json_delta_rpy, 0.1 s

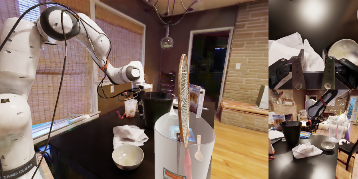R 586 -97 197, -4 -22 -97, -76 -62 18, 45. Camera -6 -596 531, 71 68 -20, 70 -72 2

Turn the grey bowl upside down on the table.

{"arm": {"position": {"x": -7.3, "y": -3.8, "z": -9.2}, "rotation": {"roll": 0.0, "pitch": 1.0, "yaw": -2.2}}}
